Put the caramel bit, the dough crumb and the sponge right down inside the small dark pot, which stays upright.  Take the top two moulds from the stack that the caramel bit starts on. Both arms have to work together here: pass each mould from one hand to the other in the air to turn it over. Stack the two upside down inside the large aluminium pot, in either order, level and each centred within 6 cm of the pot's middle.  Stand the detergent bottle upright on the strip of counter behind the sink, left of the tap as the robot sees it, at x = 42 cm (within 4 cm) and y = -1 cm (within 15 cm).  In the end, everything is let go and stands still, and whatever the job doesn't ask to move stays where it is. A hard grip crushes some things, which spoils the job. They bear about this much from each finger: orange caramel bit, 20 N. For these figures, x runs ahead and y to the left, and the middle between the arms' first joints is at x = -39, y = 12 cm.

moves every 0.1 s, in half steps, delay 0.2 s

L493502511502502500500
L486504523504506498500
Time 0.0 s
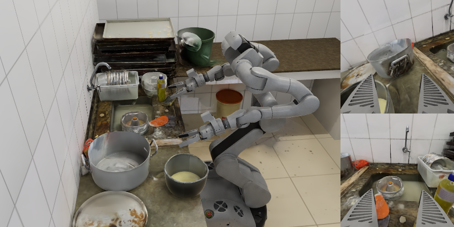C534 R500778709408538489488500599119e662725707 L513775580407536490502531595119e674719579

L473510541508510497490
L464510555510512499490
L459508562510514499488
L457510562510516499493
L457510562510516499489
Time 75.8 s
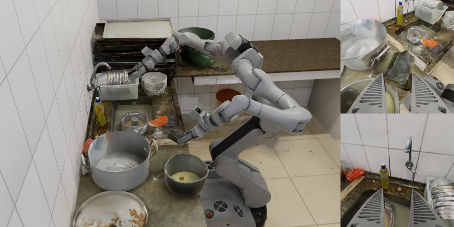C534 R436752716421553470464500593070e570736771 L520766570448576538557498582070e647700538

R506532485503494494500 L522508430495494493500
R509554473507488491500 L522508428495494493500
R509562469507486489500 L521510432497494494500
R507556471507486489500 L519514434497494492500
R507554473509486489500 L516522441495494491500
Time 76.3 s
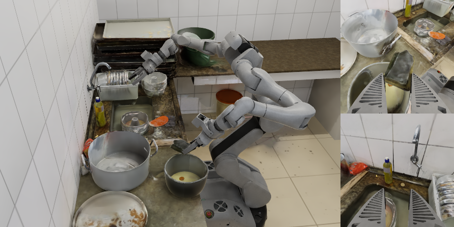C534 R438761712426558467459499591065e569735772 L525767555450580532553499585070e649695539

R505552474509486491500 L513528451495496493500
R501548474509486493500e469508487 L510536463495498493500
R501548472507488491500e466518480 L507542469495498491500
R506550466505488488500 L503550476495500491500
R501548470507486491500 L500558482493500491500
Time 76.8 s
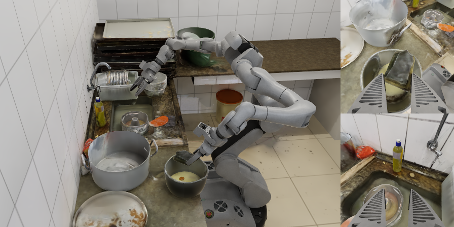C534 R442780703439570462446498584065e563733771 L528775542454585527549499587070e647692537

R501550470507486491500 L497564492493500493500
R501544470507488491500 L496566498495500493500
R498522480504492496500 L496542498
R498518484502492496500 L494532497
R504530482505492494500 L494536497498500498500
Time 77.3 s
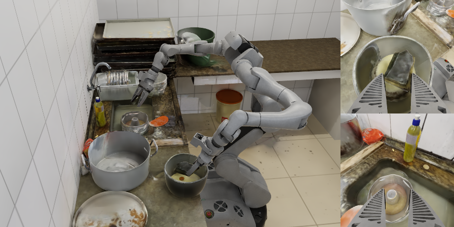C534 R444793697449577461437499578065e556735767 L528788540460589523548499588070e642692534

R502526482505494494500 L494534495
R501520486502494496500 L496528496
R501516490500496496500e488492499 L496522498498502500500
R499514490500496498500 L496518498
R492504495502498500500 L496514498
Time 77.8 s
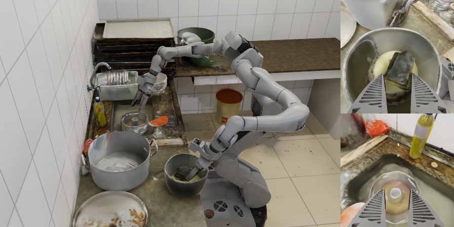C534 R446801693456580460432500574065e551736764 L528797540462589523548498588070e639694533

R496504496 L496512496
R501508494502498498500 L496512496
R502514496 L496512496498500500500
R500510496500498498500e492490501 L496510496
R503510494500498498500e492488503 L498510498
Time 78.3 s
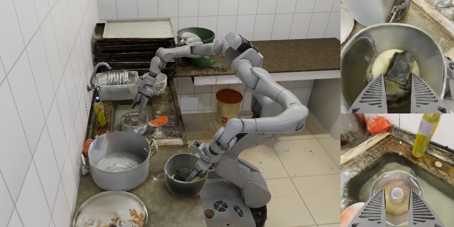C534 R445802691457581460431499573065e550736763 L528800540462590523548499587070e638694532

R494496499 L498506498498500500514
R494494499 L498502496498500500513
L500502498500500500508
hold
hold
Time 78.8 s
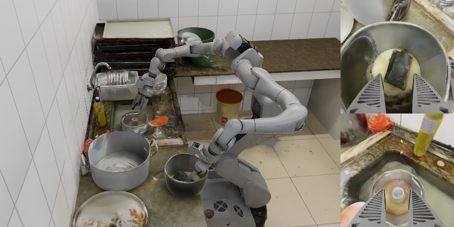C534 R445803691458582460431500572065e549735764 L527801540462590522548499587081e637695532

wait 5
R494526495 L498492500
R487552491 L494482501500500502500
R487554489 L487458507501500506500
R489542489 L483440512505500509500
R489538491 L482432514507500509500
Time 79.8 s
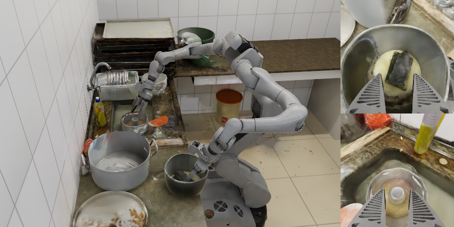C534 R444811690458582460431500572065e549737762 L526797540460589522549500587081e638694532

R493526491 L489452511506498505500
R497520494 L489454511506498505500
R496520498 L483440512505500507500
R498526498 L480432514505500509500
R500520498 L487452511503500506500
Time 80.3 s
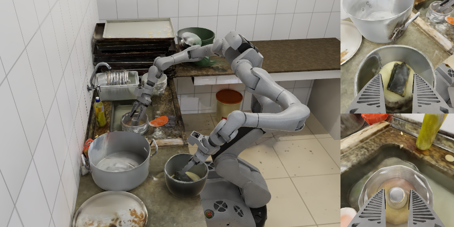C534 R442818689458581460431500572065e548740759 L521784542455585526549499587081e641694534

R502512498500498498495 L497482506
R504506498500498498495 L502496504
R500500500500500500460 L502500504
R500500500502500500460 L502500504
R500500500500500500467 L502500504
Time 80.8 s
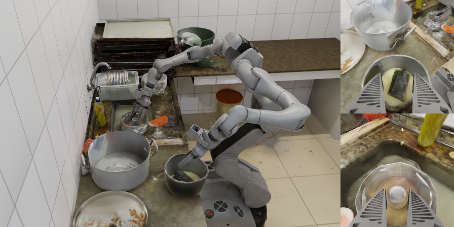C534 R442821688459582460430500572049e548741758 L519776543451583527549500587081e642694534

R500500500500500500467 L502500504
R500500502500500500467
R500470502
R500440502
R496426502
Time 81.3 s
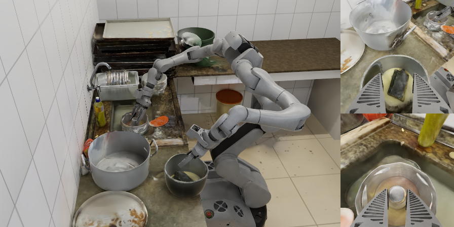C534 R442820688459582460430500572049e548741758 L519776544452583527549500587081e642694534

R496448504
R496456504
R498456504
R496456502
R496466502
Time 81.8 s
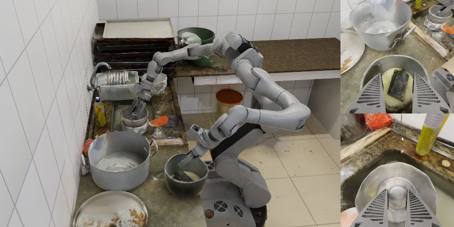C534 R442808688459582460430501572049e546737760 L519776544452583527549500587081e642694534

R496470502
R498474502
R498478502
R498482502
R496484502e497478512
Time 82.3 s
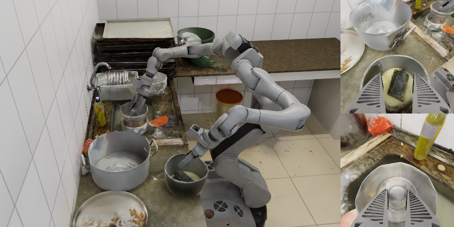C534 R442801688459582460430500572049e544734761 L519776544452583527549500587081e642694534

R498484502e497476514
R491478505
R492482501
R498492500
R500496500
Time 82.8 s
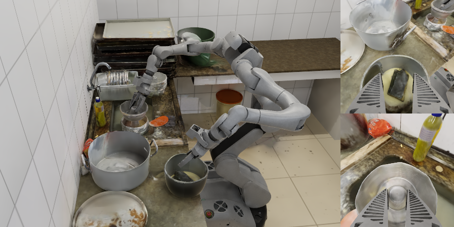C534 R442798688459582460430500572049e543732762 L519776544452583527549500587081e641694534

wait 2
L488482515508500499500
L477464530517498496500
L468454535519498496500
L464452538519498496500
L464450540521498496500
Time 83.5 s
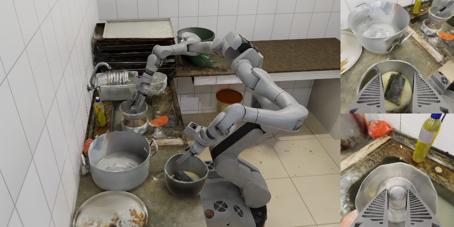C534 R442797688459582460430500572049e543731762 L516770549453581535548490587081e637693532

Re501486508 L462450538521498496500
Re501484510 L462454538521498496500
R492492503 L462458540521498496500e449472489
R498492498498502502490 L459462542521498494500e449470491
R501488494494502499490 L461472544523498492500
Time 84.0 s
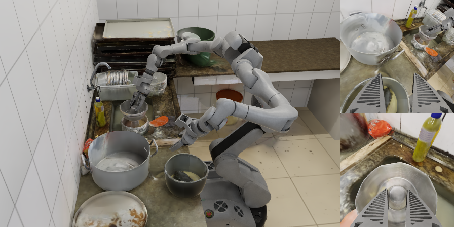C534 R442797689459582460430500572049e543729763 L506757561455574549546472584081e625691528

R503464486482504496490 L463476542523498494495
R502440482473508493490 L462476538521498496495
R499450490477508493490 L471482529514500497500
R504460484475508493490 L464482534516498498500
R505456474467510492490 L457480546523498496500
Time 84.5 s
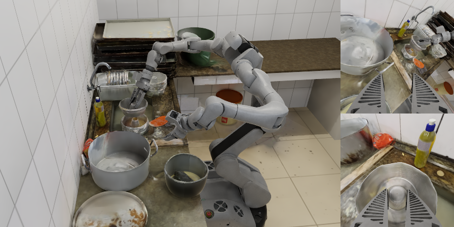C534 R442787685460576450433513573049e545728765 L498751571458566562543454578076e613687527

R505454474463510490490 L451480549525498495500
R505456474463512490490 L451482549527498495500
R503458472463512490490 L447478549526498497500
R505468474463512490490e528526501 L430446553528496501500
R505470472463512490490e528534497 L419432564534496502500e434536493
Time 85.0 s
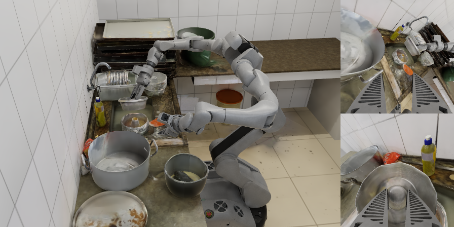C534 R443773676460560430441541569049e550728768 L492752583462556573536436568076e602687527

R514482463461510486490 L412428573538496502500e426530492
R512478463461510488490 L405422580542494500500e421552490
R504468466461512490490 L401418584544494501500e418574493
R506470466461512488490 L402418590544496501494e416584497
R506470464461510488490e530544483 L411420595542500502494e417578505
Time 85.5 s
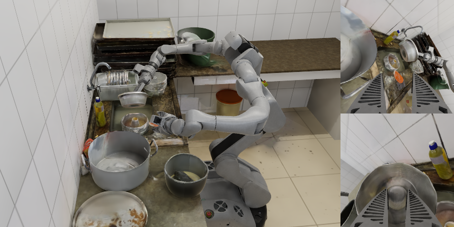C534 R445763669456537418451567556049e557736767 L481749593461542582530422554076e592696526

R506470464461510490490e530548479 L425426581536500504500e432560511
R508470463459510488490 L441452560530498499500
R508468463461510488490 L448470555528496497500
R504466462461512490490 L446472555528496497500
R504466462461512490490 L448478553529496495500
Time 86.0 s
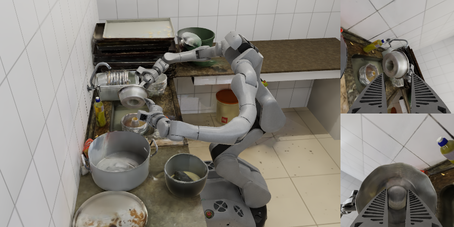C534 R446753660451511413461586533049e565745763 L465736612460516590527408528070e577711528

R504470466463510488490 L453478547527496495500e460526520
R502482478477506492490 L467486531516498498500e473510511
R502488482485504494490 L470482521512498499500
R500488484485504494490e510522479 L469484523514496499500
R499492486487504495490e510520479 L473490523514496497500
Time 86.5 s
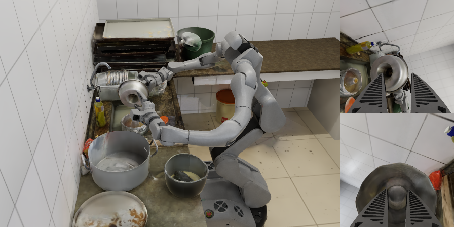C534 R447745654445493417468594513049e571754757 L456732623459501591523403511070e569718532

R499492488488502495490 L478496520510498497500
R499494488490502497490 L482500516508498497500
R499496490492502497490 L483496512508498499500
R501500488494500497490 L487500509
R501500488494500495490 L487500507504498498500e492498503
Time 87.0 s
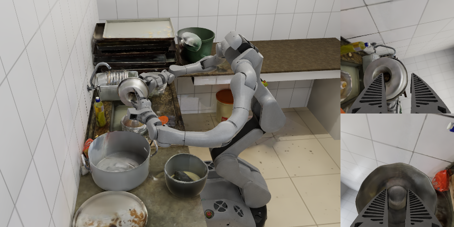C534 R447743653443487419470595506049e573757753 L452730627458494591521402503070e565721535

R499502488494500495490 L487500507
R501502488 L488494503504498500500
R501502488496500496490 L487496505506498501500
R501502490 L489500505
R501504490 L494504501
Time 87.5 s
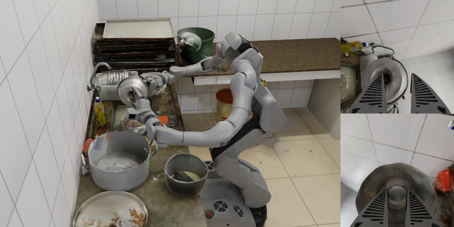C534 R447742652442485420471596503049e574759752 L451729629458491590521402500070e563722536

R501506492 L496506500
R499504492 L496506500
R499504492 L496506500
R499504492 L496506500
R498502496 L498506500
hold
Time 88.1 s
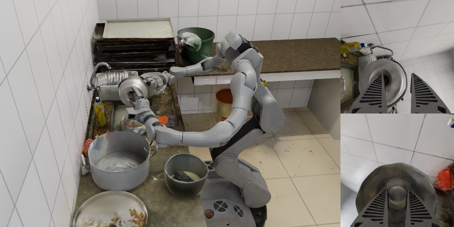C534 R447742651442485420472596502049e574759752 L450729630458490590521402498070e563722536

hold
hold
hold
L499500510
L500500520
L504498537
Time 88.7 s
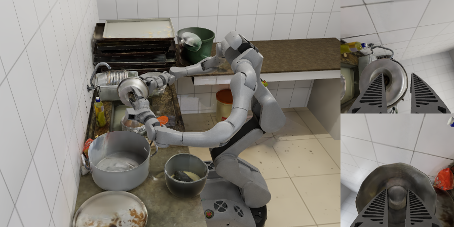C534 R447742651442485420472596502048e574759752 L449730630457490590521402499070e563723536

L506498543
L506498541
L503496532
L503496524
L502496520
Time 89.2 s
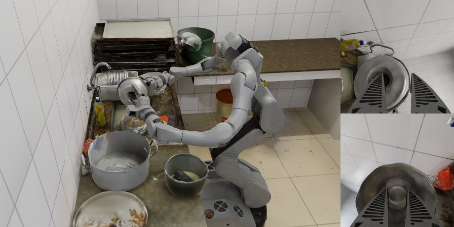C534 R447742651442485420472596502048e574759752 L450730638457490590521402499070e563725537

L502496516
L503496514
L503496514
L503496514
L503496512
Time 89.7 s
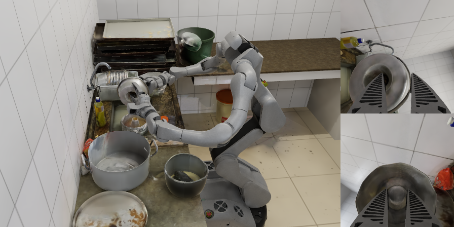C534 R447742651442485420472596502048e574759752 L450730642457490590521402499070e563727538

L503498510
L501498506500500500460
L502498502500500500460
L502498502500502500470
L502500500500502500474
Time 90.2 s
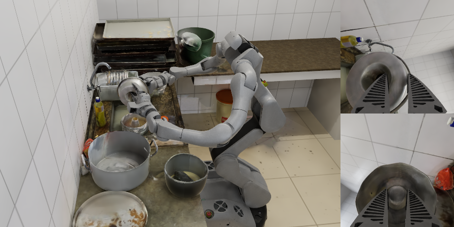C534 R447742651442485420473596502048e574759752 L450730645457490590521402499049e563727538

L502500500500500500474
L502500500500500500474
hold
hold
hold
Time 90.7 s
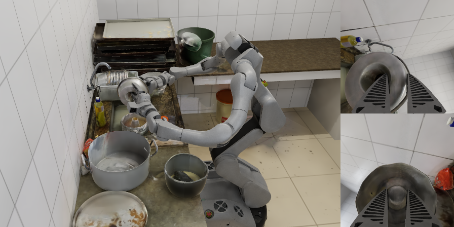C534 R447742651442485420473596502048e574759752 L450730645457489590521402498047e562727539

hold
R502500500500500502522
R502500500500500502522
R500500500498500500520
R498504500 L498496500500500500476
R500504500 L498496500500500500476
L500494500500500500476
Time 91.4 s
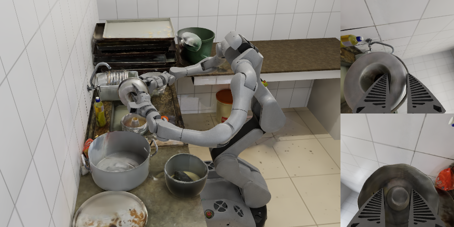C534 R447742651442484420472596501069e574759752 L450730645457490590520402499046e562727538

L500496500
R501508526 L499494492494502501490
R503512551 L498494484486502503490
R500526556512498501496 L497490468473502505490
R503538547522494504500 L498488458463504508490
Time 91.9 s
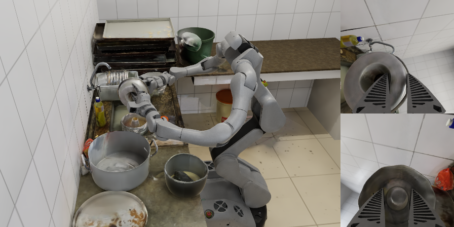C534 R447742655442483420472596500069e574757754 L450730643458494591521402503046e561724537

R501540544525494507500 L497486451459506508490
R500538542527494507500 L493490449459506508490
R498540536531492507500 L492492447461504510490
R496542534533490510500 L492496445461504510490
R497544530535490510500 L492504445459504508490
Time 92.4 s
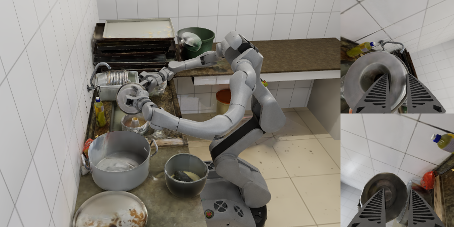C534 R447754666447499416468593520065e572750762 L450730632462523590527410535045e558710534

R499550526539488508500 L490506445459506508490
R497550524539488510500 L488508442461506510490
R495546526539490510500e471478507 L488510444461506510490e486432503
R497546526539490510500 L488516446461506508490e488430503
R497544526537488510500 L481504436461504512490
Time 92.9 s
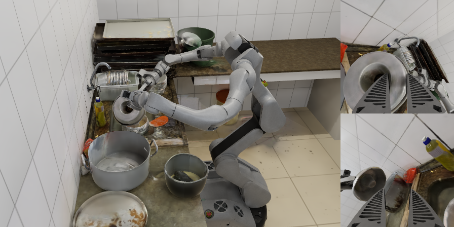C534 R447767672453521414459580543065e566742766 L449735620464549580534427560045e554698535

R497546524537488508500 L484508440463504510490
R495544526539490508500 L488514442461506508490
R495544526539490510500 L484510442461506510490
R495546526539488510500 L482502442461506512490
R495546526539488510500 L486512444463504510490
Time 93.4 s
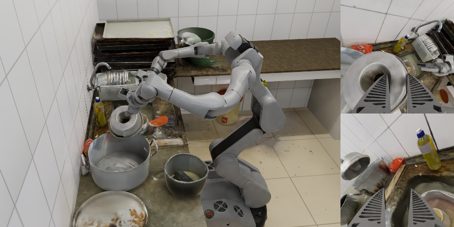C534 R446782679458549423447556564065e559738767 L446744603464574557541458581045e551682537

R493542525537490510500e479500490 L486512446463504510490
R495544526537490510500e479504488 L486524446467504509490
R498546522537490508500 L485526450471504509490
R498546522537488508500 L490540459475504505490
R494542521537488510500 L490546459479504504490e502484502
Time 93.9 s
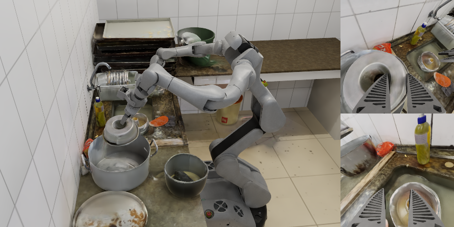C534 R446796686460570441438527573065e554736765 L443751589461586534547486587045e551674538

R493542523537490510500 L490552465485502504490e504486500
R495542524537490510500 L479532468489500509490
R495522512521494506500 L485546472493500505490
R496500500506498503500 L492564477
R498496502 L496572483
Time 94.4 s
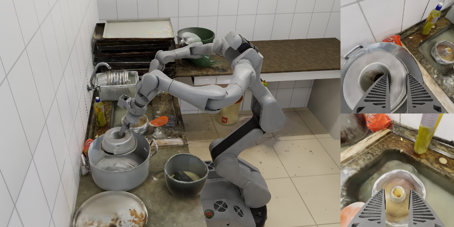C534 R445808691459581459430501572065e550737763 L442764580459588523548499588045e551675538

R500500504 L497574488
R500500504 L497574492
R500500504 L499574494
L498572496
Re495488506 L499568494
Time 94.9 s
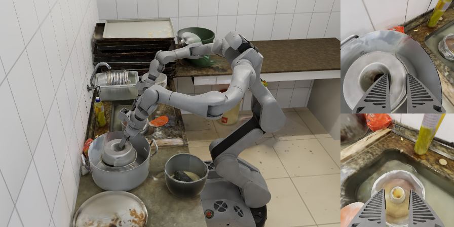C534 R445807691458581460430500572065e550737763 L441780578460588523548499588045e551680537

Re495488506 L497542494
R494492501 L496536498
L494538499
L496540498
L496530498
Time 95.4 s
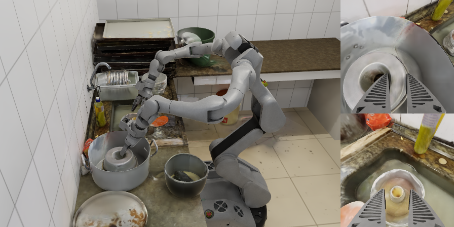C534 R445807691459582460430500572065e549736763 L441793577460588524548498588045e549686537

L496524500
L496520500
R502504500 L496518498
L496514498
L496512498
